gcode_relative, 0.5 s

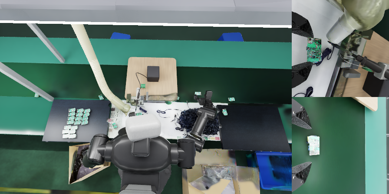R 560 -511 58, 75 0 -66, 0 -100 0, 76. L 326 56 94, 70 -2 -71, 20 -96 22, 56. Camera -40 -34 1407, 38 3 -92, 4 -100 -1

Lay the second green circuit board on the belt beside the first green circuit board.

T1 G91 G1 X0.0 Y0.0 Z0.0 A0.0 B0.0 C0.0 S76.2
T2 G91 G1 X3.9 Y-28.6 Z24.4 A8.5 B-1.9 C-18.3 S43.8
